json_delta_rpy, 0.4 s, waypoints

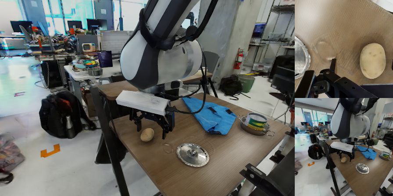R 621 205 24, -2 -1 -100, 83 56 -3, 85. Camera 275 438 355, 77 -48 -42, -51 -86 3

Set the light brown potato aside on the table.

{"arm": {"position": {"x": 7.4, "y": 4.3, "z": -0.6}, "rotation": {"roll": 0.4, "pitch": -1.0, "yaw": -0.2}, "grip": 1.00}}
